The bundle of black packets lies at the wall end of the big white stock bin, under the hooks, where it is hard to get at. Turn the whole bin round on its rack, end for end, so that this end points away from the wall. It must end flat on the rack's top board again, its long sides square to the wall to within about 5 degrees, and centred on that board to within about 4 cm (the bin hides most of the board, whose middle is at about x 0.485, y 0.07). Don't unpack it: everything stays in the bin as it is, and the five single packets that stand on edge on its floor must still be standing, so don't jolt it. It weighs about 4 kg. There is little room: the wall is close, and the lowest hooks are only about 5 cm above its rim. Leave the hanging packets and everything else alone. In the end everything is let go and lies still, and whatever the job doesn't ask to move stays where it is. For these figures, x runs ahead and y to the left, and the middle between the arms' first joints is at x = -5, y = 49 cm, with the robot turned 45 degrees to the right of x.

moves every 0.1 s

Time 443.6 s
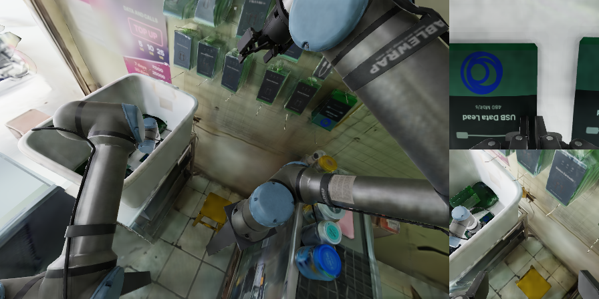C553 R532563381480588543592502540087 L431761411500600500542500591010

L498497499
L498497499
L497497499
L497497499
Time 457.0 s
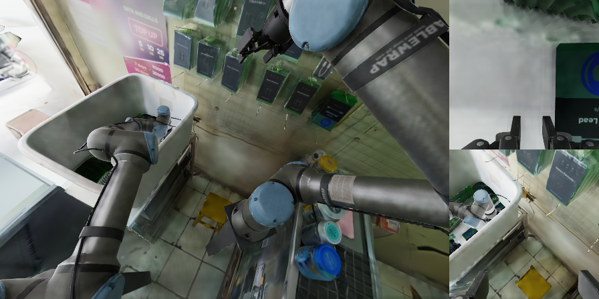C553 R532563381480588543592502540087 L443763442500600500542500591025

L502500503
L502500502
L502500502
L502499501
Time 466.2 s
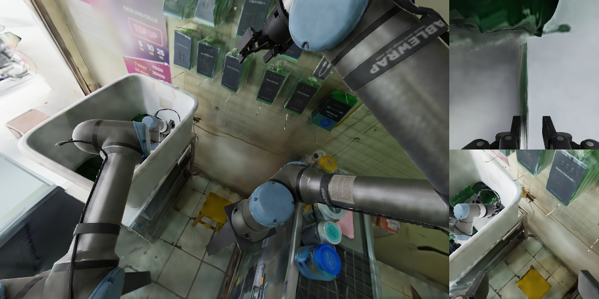C553 R532563381480588543592502540087 L450745459526579556532438572025

L502501503494500503500
L502501503494500503500
L502501502495500503500
L501501502495500503500
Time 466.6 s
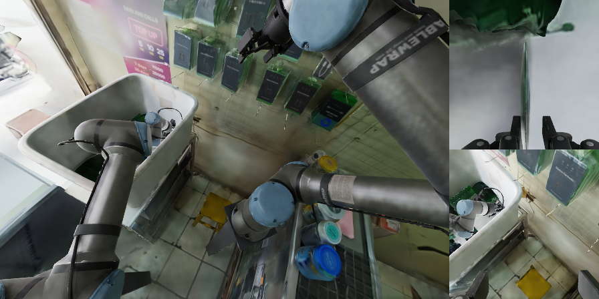C553 R532563381480588543592502540087 L451746459523583550534445576025

L501500502495500502500
L502500503495500502500
L502501502495500502500
L502501502496500502500
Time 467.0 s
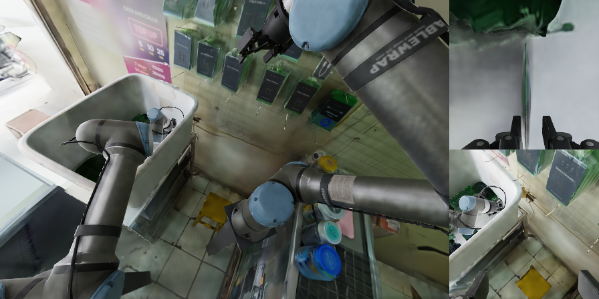C553 R532563381480588543592502540087 L451745461521587545535451579025

L501503501495500502500
L501504500495500502500
L502505501494501503500
L502505499496501502500
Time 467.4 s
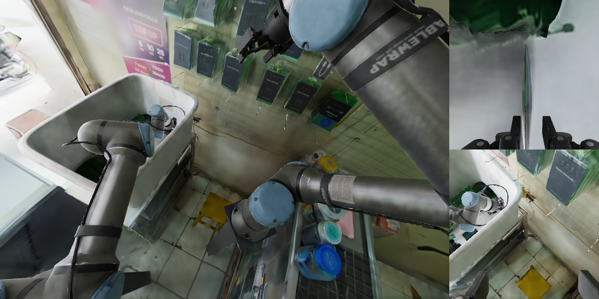C553 R532563381480588543592502540087 L451746461518590539537457582025

L502504499497500502500
L501504498497500501500
L501504499498500501493
L501503499499500500493
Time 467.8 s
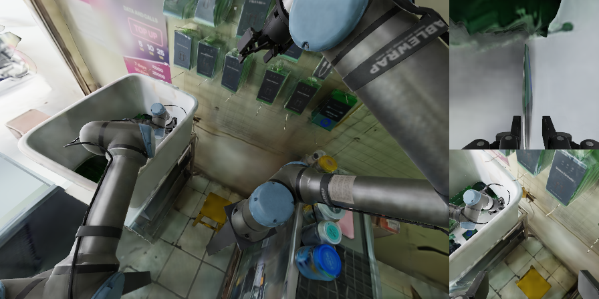C553 R532563381480588543592502540087 L451746461517591537538459583021

L501504498500500500494
L501503498
hold
hold
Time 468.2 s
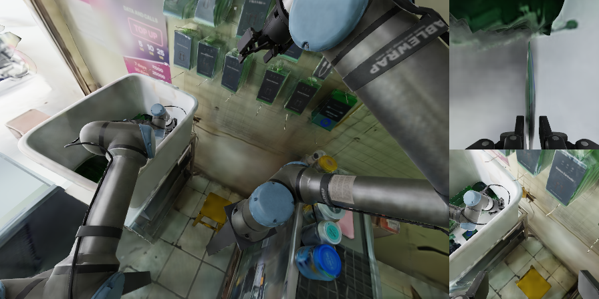C553 R532563381480588543592502540087 L451747461517591537538459583018

hold
hold
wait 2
L500500500500500500482
L500500500500500500482
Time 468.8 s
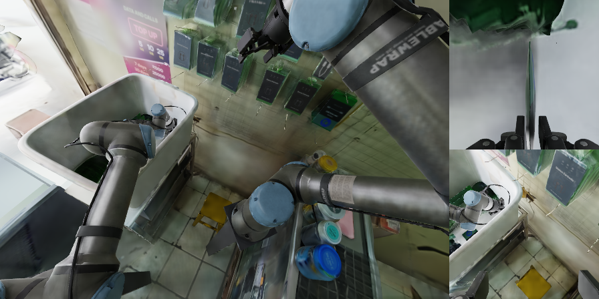C553 R532563381480588543592502540087 L451747461517591537538459583013

L500500500500500500483
L500500500500500500492
L500500500500500500492
L500500500500500500492
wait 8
L500498500
L499497499
L498493495499500501492
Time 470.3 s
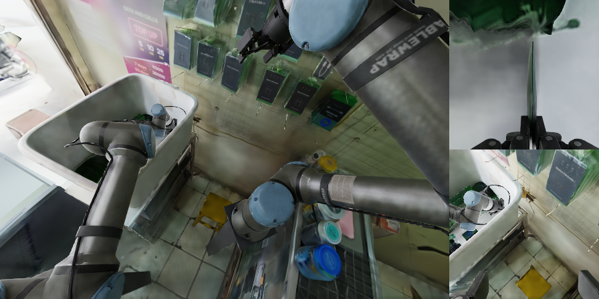C553 R532563381480588543592502540087 L451747460517592536538460583009

L496488492498500501492
L495485491
L496488494
L494489493499500501492
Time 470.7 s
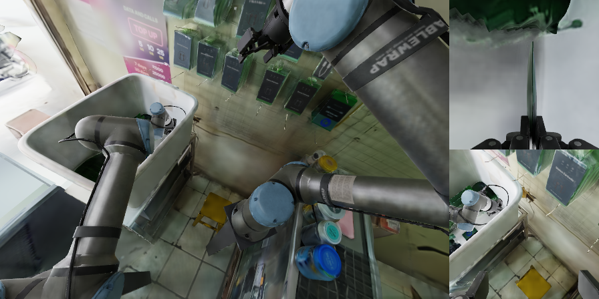C553 R532563381480588543592502540087 L450744457516593534538462584009

L494490491
L493489488498500501492
L492490488
L492489488498500501492
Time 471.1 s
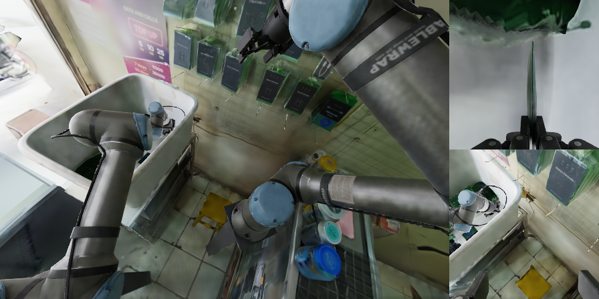C553 R532563381480588543592502540087 L449741452515594532539465585009

L492490488
L495491493
L494493492499499501492
L494493491
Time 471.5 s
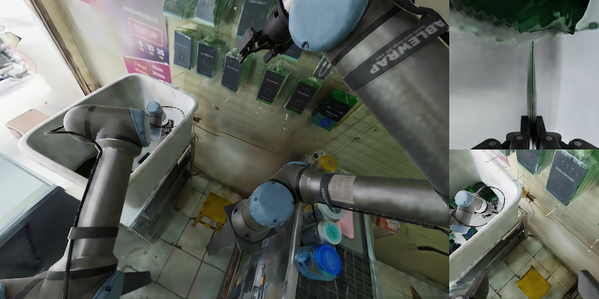C553 R532563381480588543592502540087 L447740448514594530539467586009

L492493487498500501492
L492493487
L492492487498500501492
L492492487
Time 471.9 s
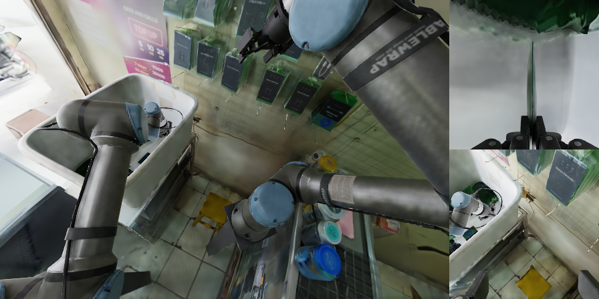C553 R532563381480588543592502540087 L445738442513595528540469587009

L493493489499500501492
L493494489499500501492
L493494488
L492494487498500501492
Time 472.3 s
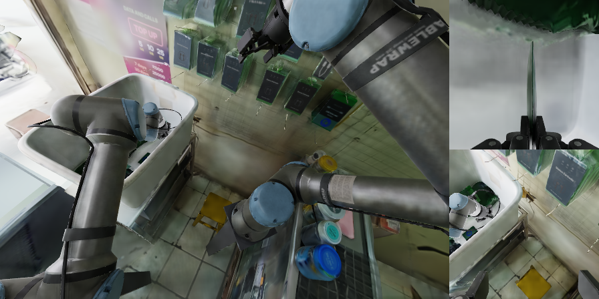C553 R532563381480588543592502540087 L443737437512596526540472587009

L492494487
L492494487498500501492
L492494486
L493494489499500501492
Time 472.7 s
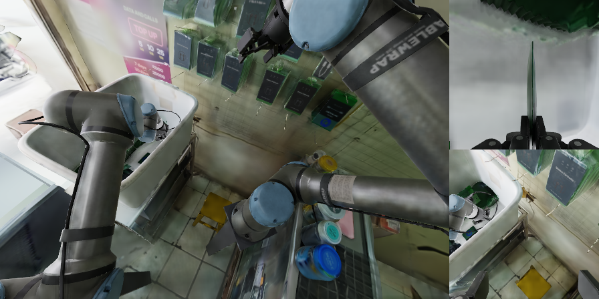C553 R532563381480588543592502540087 L441736432511597523541474588009

L493494489499500501492
L492495488498500501492
L492495486
L492495486498499501492
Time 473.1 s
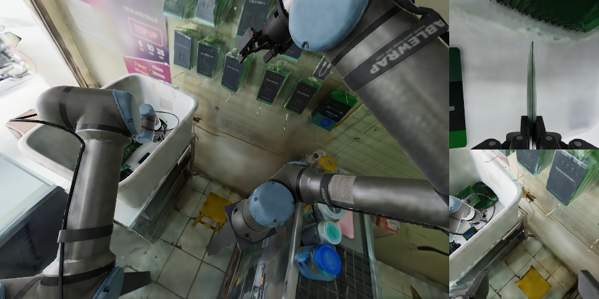C553 R532563381480588543592502540087 L438736427510597521541477588009

L492495486
L492495486498500502492
L492496488
L493495489498500501492
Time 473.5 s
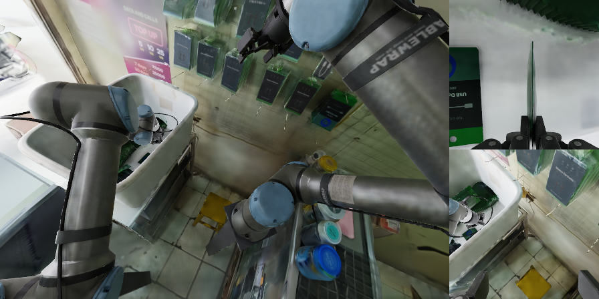C553 R532563381480588543592502540087 L436735422509598518542480589009

L493496488
L492496487499500501492
L492496486499500501492
L492496486498500501492
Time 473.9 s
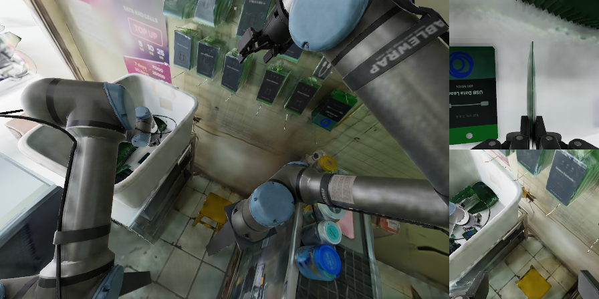C553 R532563381480588543592502540087 L434735416508598516542482589009

L492496486
L493497488499500501492
L493496488499500501492
L493496488498500501492
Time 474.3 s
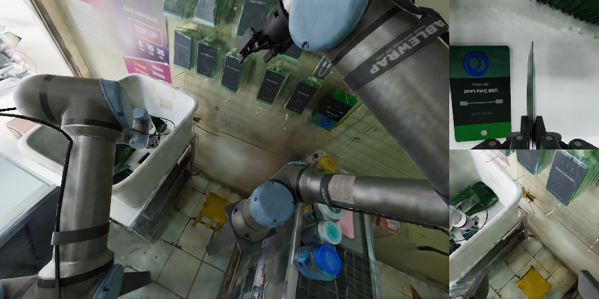C553 R532563381480588543592502540087 L432735411507599514542485589009

L492496486
L492497486498500501492
L492497486
L492497486498500502492
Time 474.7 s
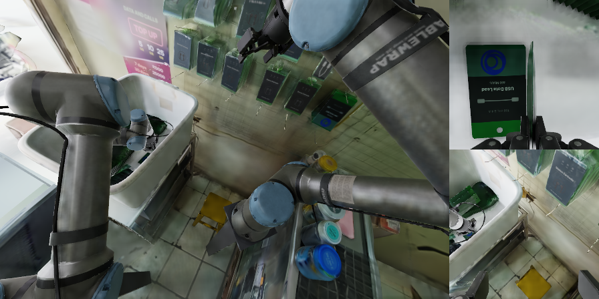C553 R532563381480588543592502540087 L430735405506599511542488590009

L493497488
L493497489
L493498487499500501492
L492498486498500501492
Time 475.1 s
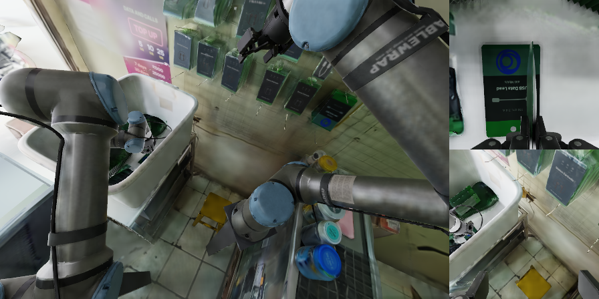C553 R532563381480588543592502540087 L427735400504599509543490590009

L492498486
L492498486498499501492
L492498486
L493497488499500501492
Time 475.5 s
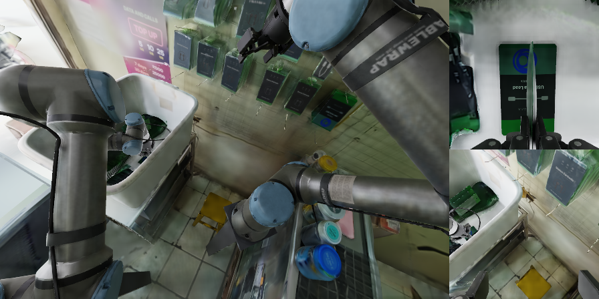C553 R532563381480588543592502540087 L425735395503600506543493590009

L493498488499500501492
L493499489
L493500488498500501492
L493500489
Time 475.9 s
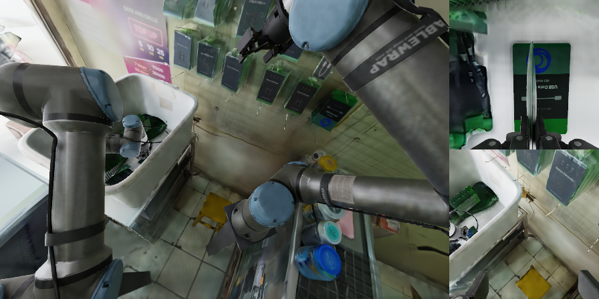C553 R532563381480588543592502540087 L423736390502600504543495590009

L494499491
L494499492499499500492
L495499493
L495499493
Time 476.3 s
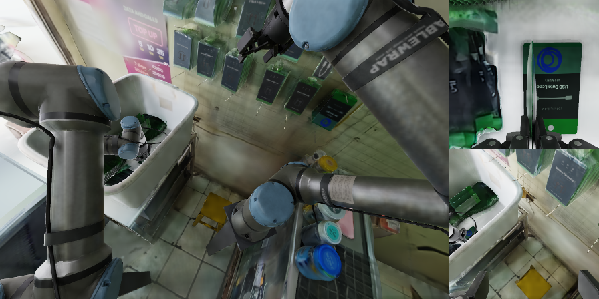C553 R532563381480588543592502540087 L422736387502600502543497590009

L496499493500500501492
L497498497
L497499498
L498500498
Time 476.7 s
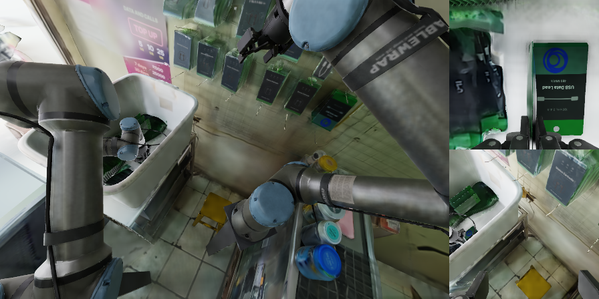C553 R532563381480588543592502540087 L421736385501600502543497590009

L498501497499500500492
L497502497
L497502497
L497503497
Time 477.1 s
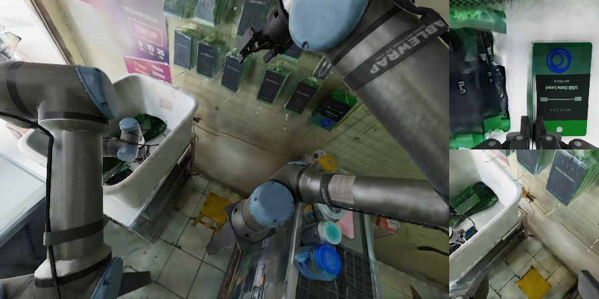C553 R532563381480588543592502540087 L420737384501600501543498590009

L498502497
L498503497499500501492
L498502497
L498502497
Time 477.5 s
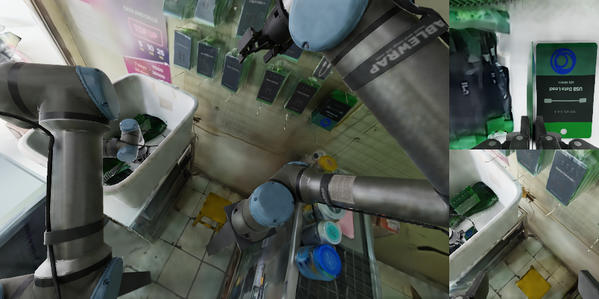C553 R532563381480588543592502540087 L420738383500600500543499590009

L499501498
L499502497
L499502497
L498502497
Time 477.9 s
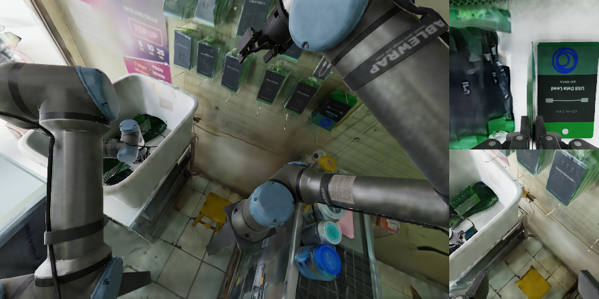C553 R532563381480588543592502540087 L420739383500600500543499590009

L498501498
L498502499
L499502499
L499503499
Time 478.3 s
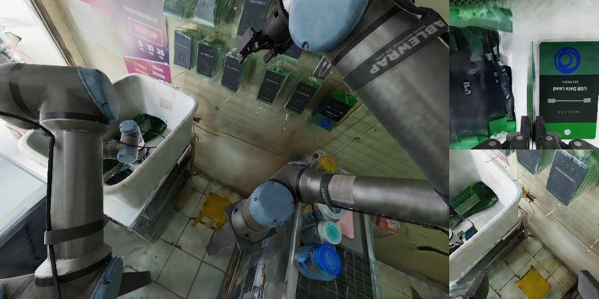C553 R532563381480588543592502540087 L420739382500600500543500590009

L499502500
hold
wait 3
L499502501
L499504500
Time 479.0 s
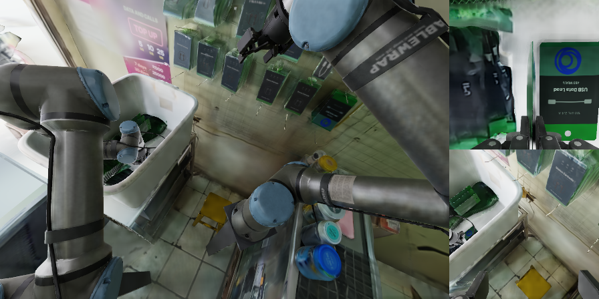C553 R532563381480588543592502540087 L419740382500600500543499590009

L500505500
L500505500
L500504500
L500503500
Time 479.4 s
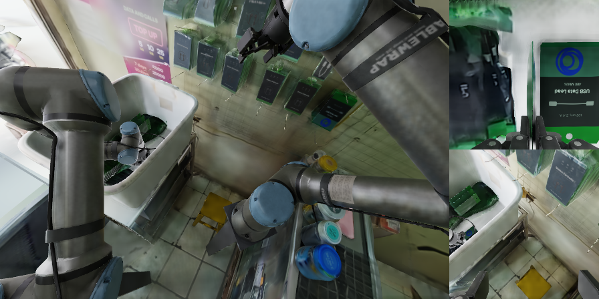C553 R532563381480588543592502540087 L419742382500600500543499590009

L500503500
L500503500
L500503500
L500503500
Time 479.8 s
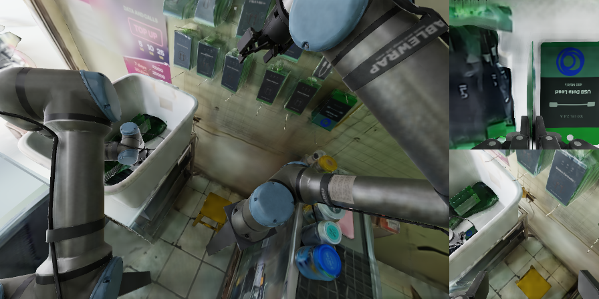C553 R532563381480588543592502540087 L419743382500600500543499590009

L500503500
L500503500
hold
L500502500
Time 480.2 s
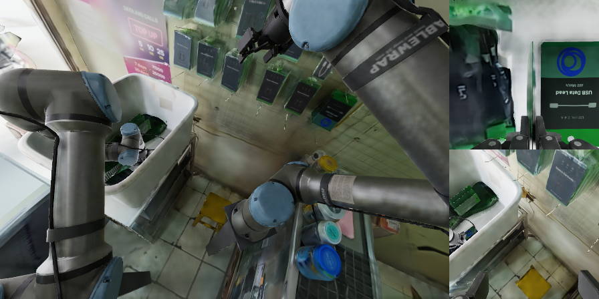C553 R532563381480588543592502540087 L419744382500600500543499590009

L500502500
L500503500
L500503500
L500503500
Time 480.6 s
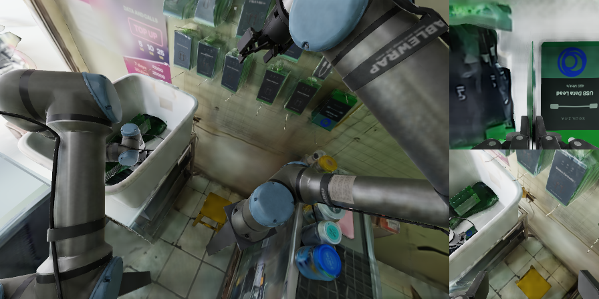C553 R532563381480588543592502540087 L419745382500600500543499590009

L500502500
L500502500
hold
hold
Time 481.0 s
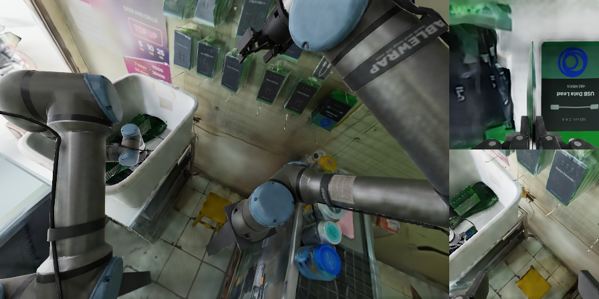C553 R532563381480588543592502540087 L419745382500600500543499590009

hold
hold
L500500500499500500514
hold
hold
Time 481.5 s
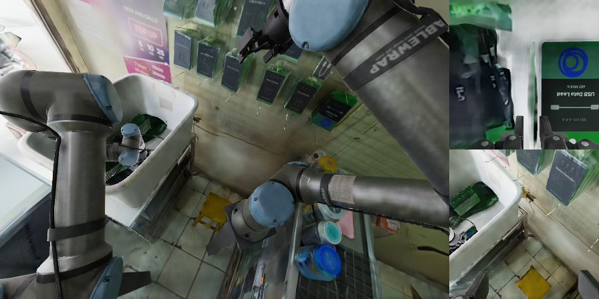C553 R532563381480588543592502540087 L419745382500600500543500590020

L500500500500500500494
L500500500500500500490
L500500499500500500491
L501501499
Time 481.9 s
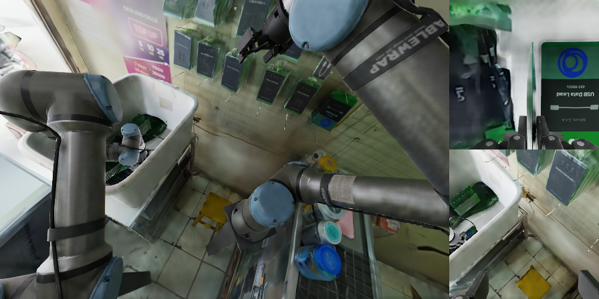C553 R532563381480588543592502540087 L419745382500600500543500590012

hold
hold
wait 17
L500499500500500500506
L500499500500500500506
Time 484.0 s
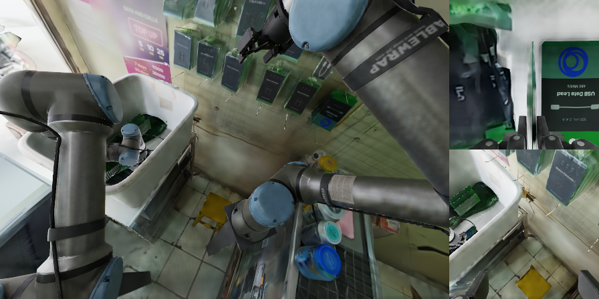C553 R532563381480588543592502540087 L419745382500600500543500590016

L500500500500500500506
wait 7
L500499500
L500498500
L500494500
L500490500
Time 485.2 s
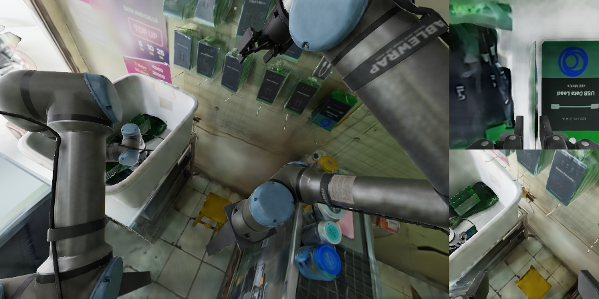C553 R532563381480588543592502540087 L419745382500600500543500590019

L499485500
L499483500
L499482501
L501484504
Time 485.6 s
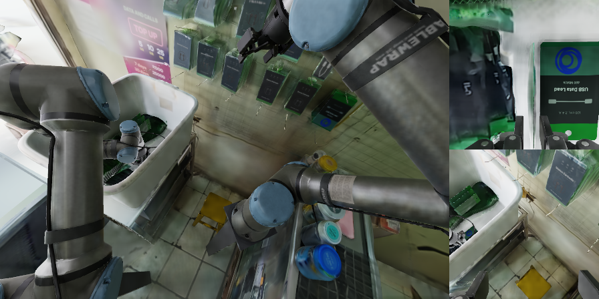C553 R532563381480588543592502540087 L419739382500600500543500590019

L502485506
L503485508
L502486508
L503490511
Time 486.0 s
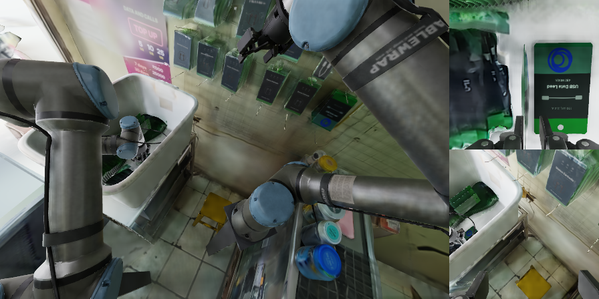C553 R532563381480588543592502540087 L420735384500600499543500590019

L505493514
L506494516
L506495515
L506496514
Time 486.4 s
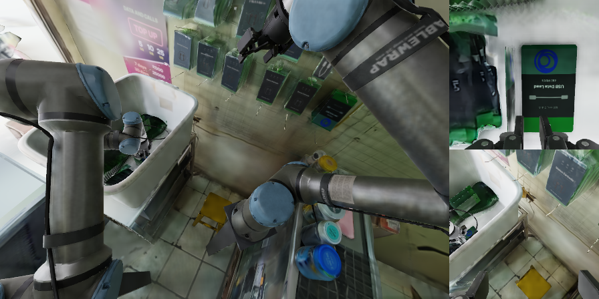C553 R532563381480588543592502540087 L422732390500600500543500590019

L506500514
L506504513
L506506514
L506506514
